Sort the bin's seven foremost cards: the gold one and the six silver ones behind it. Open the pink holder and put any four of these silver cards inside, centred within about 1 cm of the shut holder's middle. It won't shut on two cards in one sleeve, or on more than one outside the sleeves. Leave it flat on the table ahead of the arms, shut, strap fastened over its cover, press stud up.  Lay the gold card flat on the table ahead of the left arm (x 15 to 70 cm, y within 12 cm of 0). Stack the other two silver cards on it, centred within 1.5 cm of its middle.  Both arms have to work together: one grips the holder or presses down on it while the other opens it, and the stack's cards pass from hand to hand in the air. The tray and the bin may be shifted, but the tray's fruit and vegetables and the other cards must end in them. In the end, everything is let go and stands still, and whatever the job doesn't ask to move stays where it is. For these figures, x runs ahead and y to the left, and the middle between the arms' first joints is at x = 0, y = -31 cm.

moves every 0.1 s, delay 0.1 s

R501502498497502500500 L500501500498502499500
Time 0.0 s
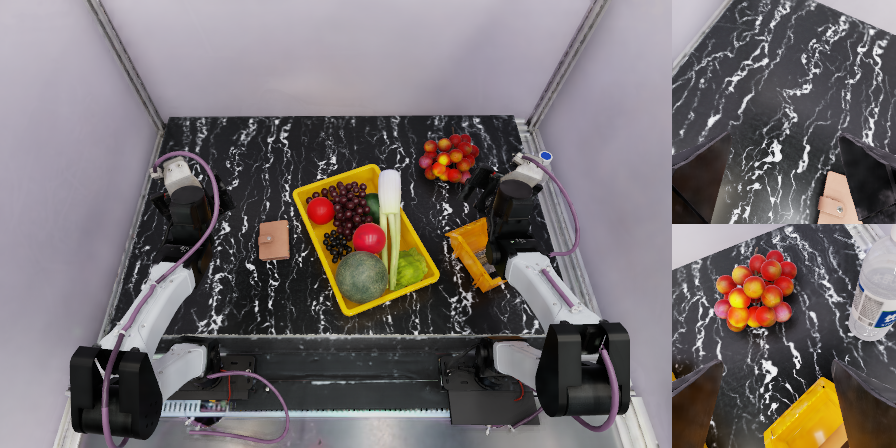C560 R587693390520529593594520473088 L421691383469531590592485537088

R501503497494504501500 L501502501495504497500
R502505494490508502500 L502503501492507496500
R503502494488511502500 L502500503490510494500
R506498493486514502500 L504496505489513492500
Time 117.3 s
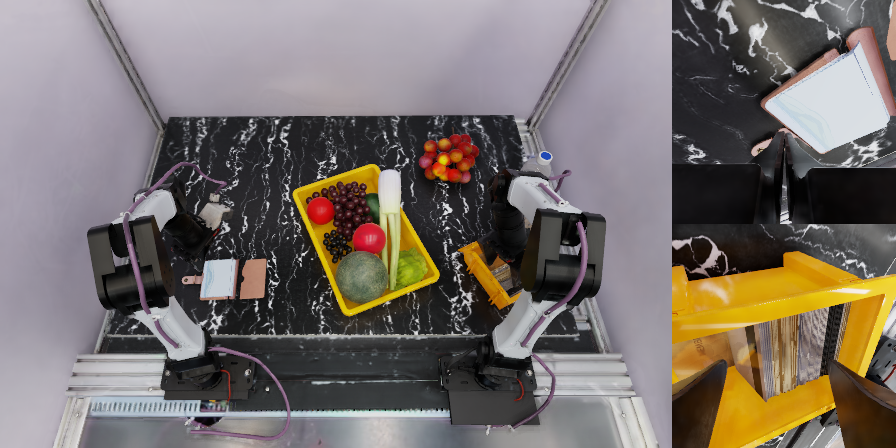C560 R600726349538588472540457419081 L415733357519598501583484446000

R506497495498499496500
R504497496498500497500
R502498496
R501498497
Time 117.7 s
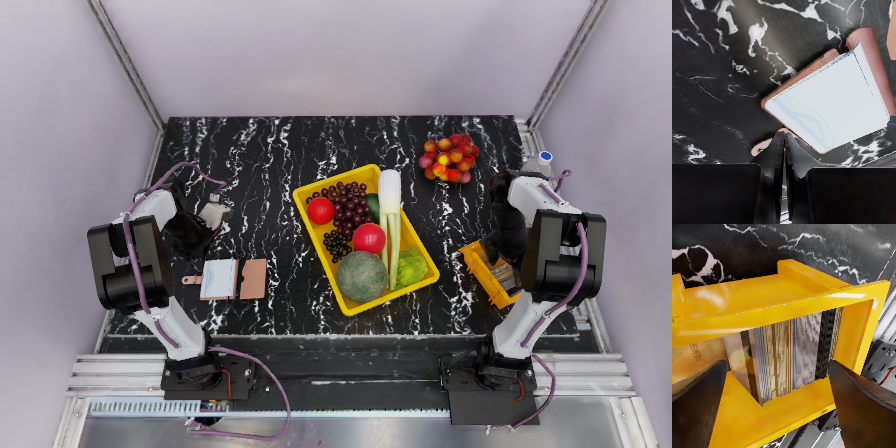C560 R602726349541587472539456419081 L415733357519598501583484446000

R500499497
R499499498
hold
hold
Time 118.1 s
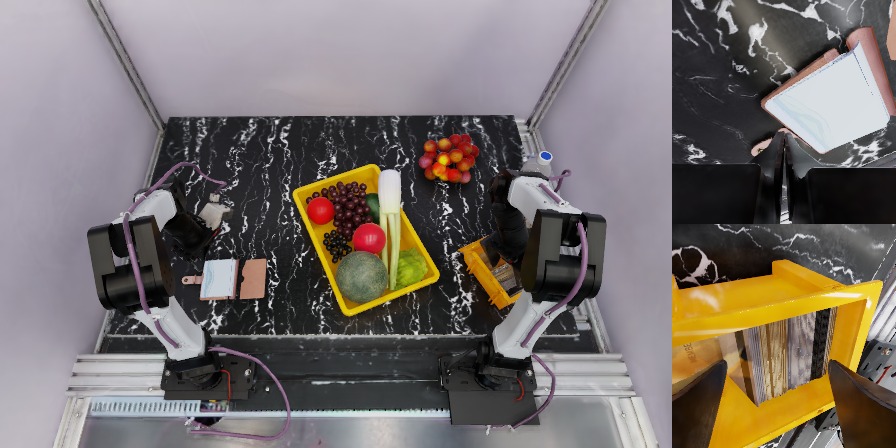C560 R602725348542586471539454420081 L415733357519598501583484446000

hold
hold
hold
R500501502500500501490
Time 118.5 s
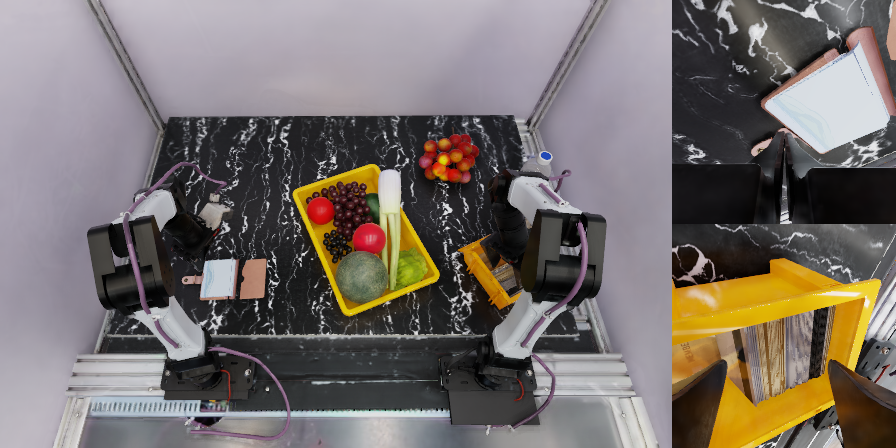C560 R602725348542586471539454420081 L415733357519598501583484446000

R500501502500500501490
R500501502500500501482
R500501502501500501489
R500501502500500501482
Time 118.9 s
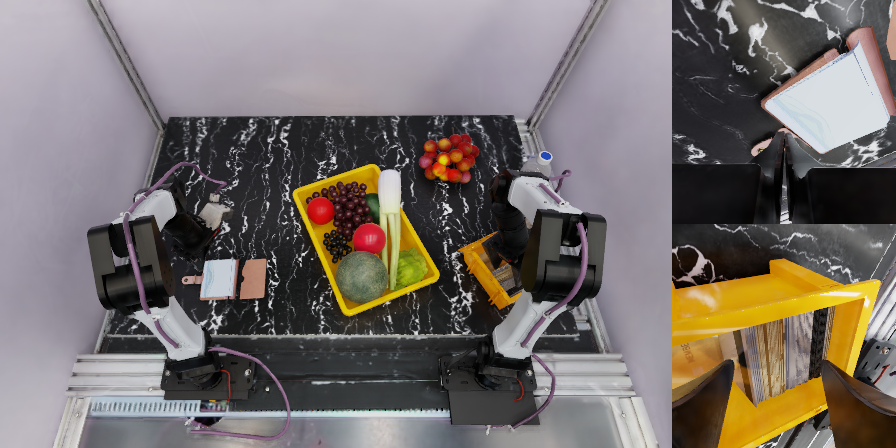C560 R602725348542586471539454420066 L415733357519598501583484446000

R500501501500500501489
R500500501500500501486
R500500501500500501492
R499499502500500501486
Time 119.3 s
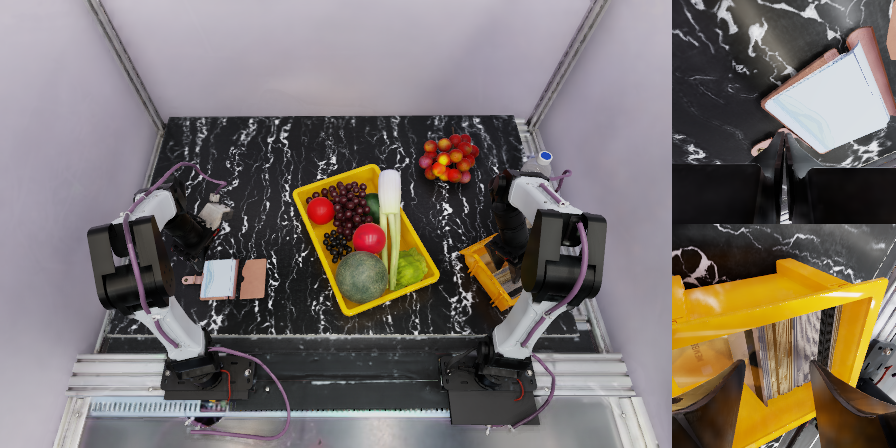C560 R602725348541586471539455420049 L415733357519598501583484446000

R499499503500500500491
R499499503499500500486
R499499502499500500491
R498499501499499500486
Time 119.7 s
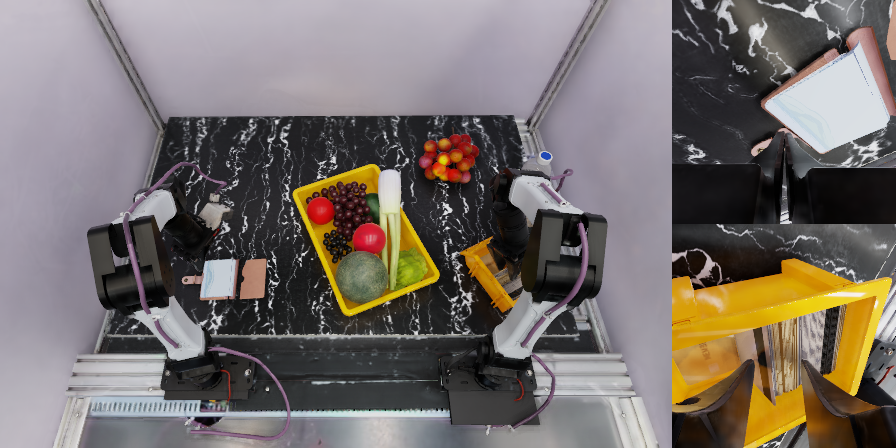C560 R602725349541587472539456419034 L415733357519598501583484446000

R498500500498499500491
R498500500498499500486
R497500501498499500491
R497500500497500500489
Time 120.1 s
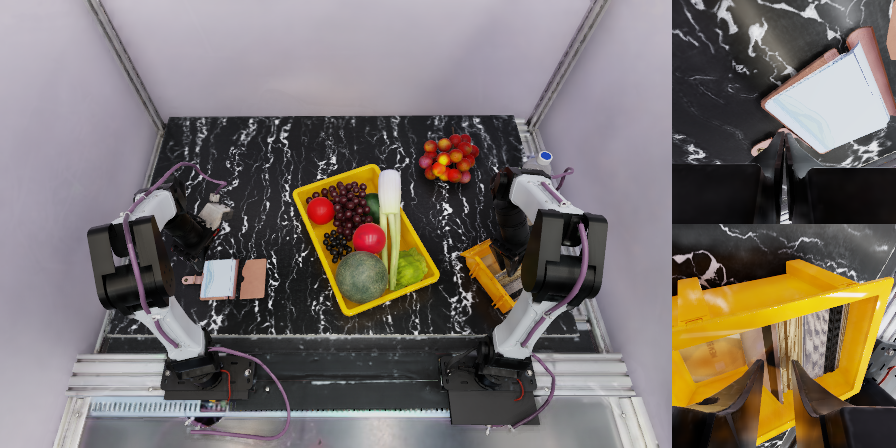C560 R602724350541587473539456419018 L415733357519598501583484446000

R497501500497499500494
R497502499497499500495
R497502498497499500500
R497502498497499500500
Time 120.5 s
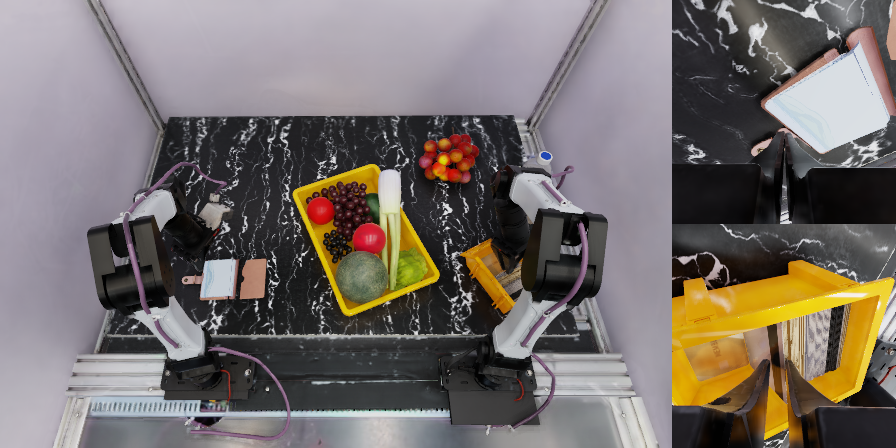C560 R602724350541587473539457419011 L415733357519598501583484446000

R497502498497499500500
R497502498
R498502497
R498501497
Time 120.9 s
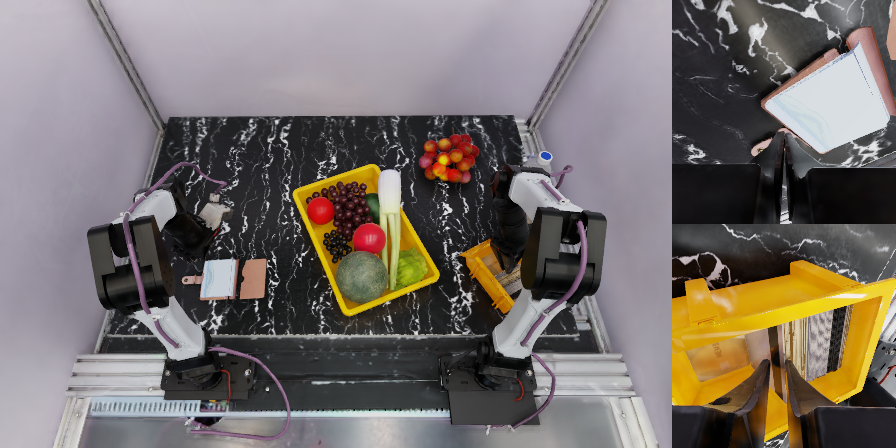C560 R602724351541587472539456419011 L415733357519598501583484446000

R499500497
R499500497
R500500497
R500500497
R500500497
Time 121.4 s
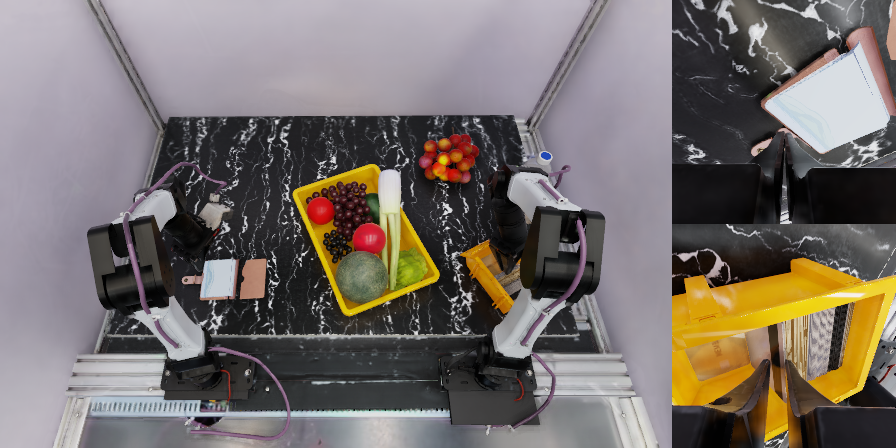C560 R602724350541587472539455419011 L415733357519598501583484446000

R500500498
hold
hold
hold
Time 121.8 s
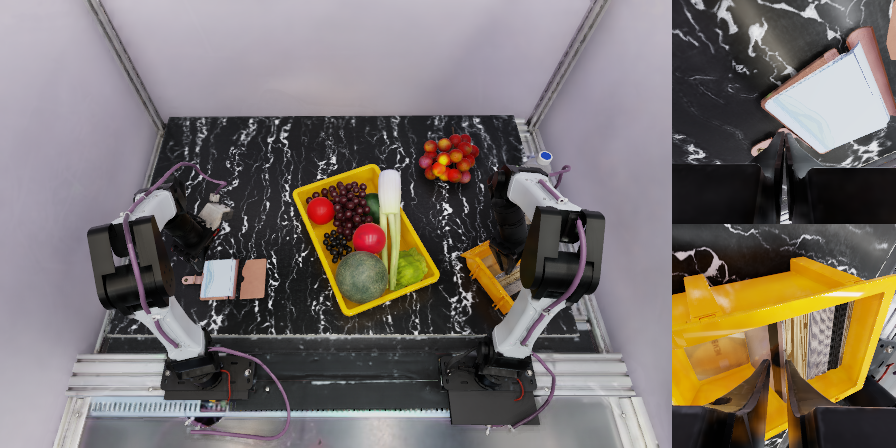C560 R601724350541586471539455420011 L415733357519598501583484446000

hold
R499500502501500501500
R498499505502500501500
R496499508504500502495
R495498511505500502495
R494498513508500504495
R494498515512500505500
R494497516515501507492
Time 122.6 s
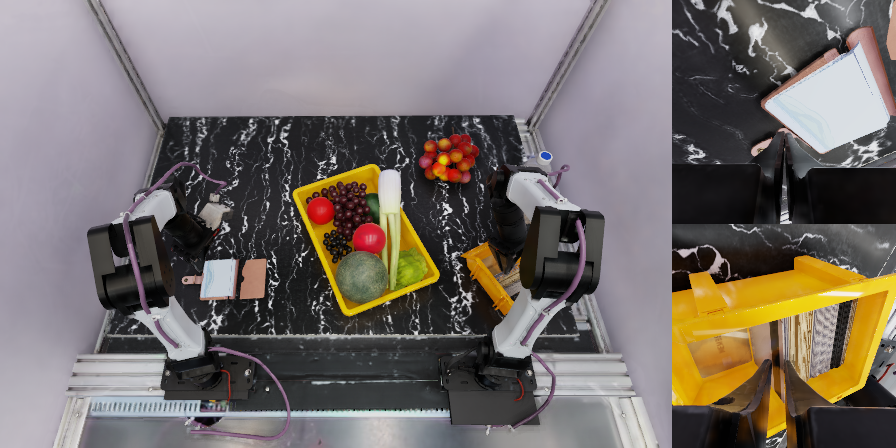C560 R601724350541587472539455420008 L415733357519598501583484446000

R493497518519501509492
R494498516519500509494
R496498513518500508500
R497498515518499508500
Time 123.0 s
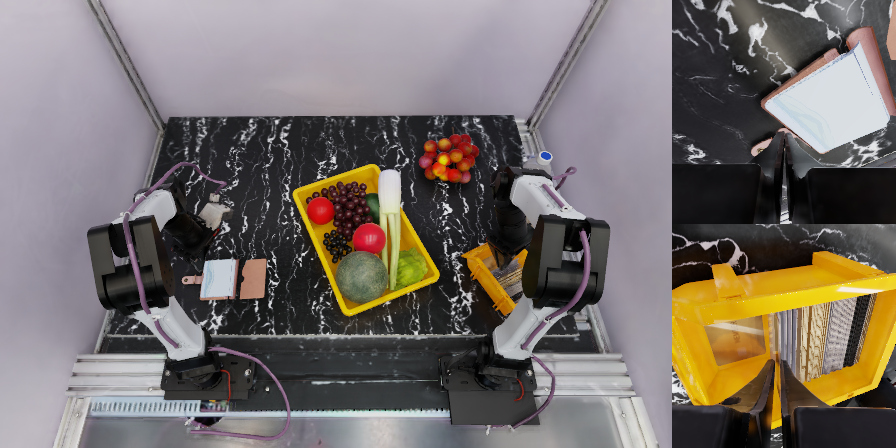C560 R599724352536591480541466415003 L415733357519598501583484446000

R496497516519499508500
R497497516519499508498
R498497515518499507500
R499497516517499507500
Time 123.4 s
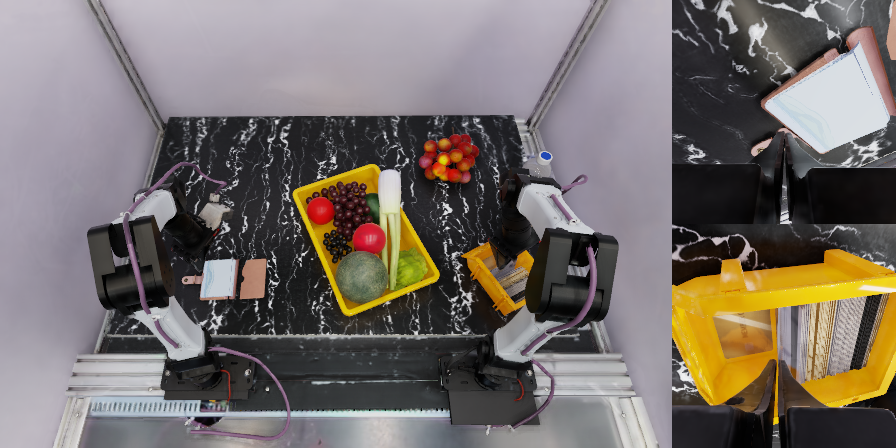C560 R599724352531594490542477412000 L415733357519598501583484446000

R498497516516499506500
R498497517514499505500
R498497517513498504500
R498497517511498504500
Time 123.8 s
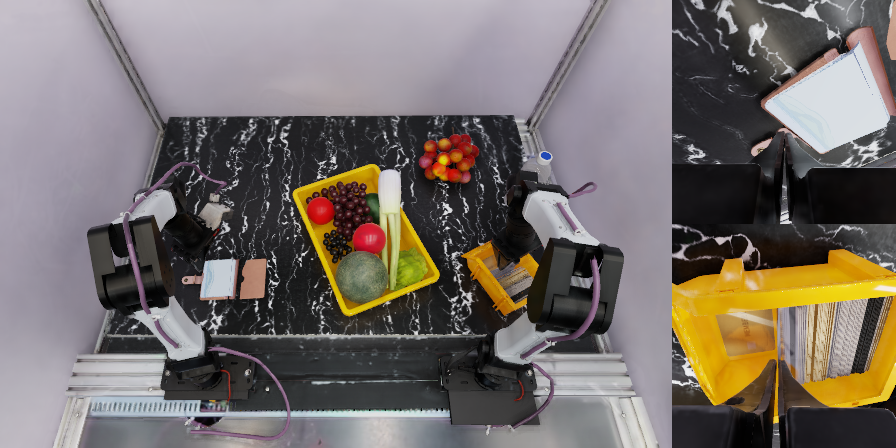C560 R599724352528596495542483411001 L415733357519598501583484446000

R498497517511498503500
R498496517511499503500
R498496515510499503500
R499497513508499502500
